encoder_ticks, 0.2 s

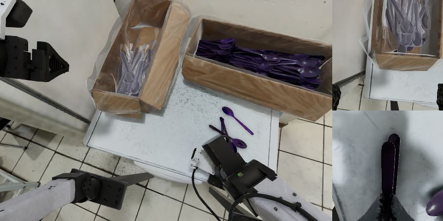R joints 45 86 30 -25 -1 -35, 157 -112 27, 10 10 -99, 98 -17 8, 8. L joints 13 76 98 -84 5 10, 270 322 361, 46 2 -89, 4 -100 -1, 94. Camera 131 -10 613, 31 18 -93, 22 -97 -11
2564,3031,2390,1760,2038,1645,8,2198,2916,3160,1090,2108,2160,94

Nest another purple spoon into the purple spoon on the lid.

2558,3059,2414,1756,2038,1645,0,2198,2916,3160,1090,2108,2160,94
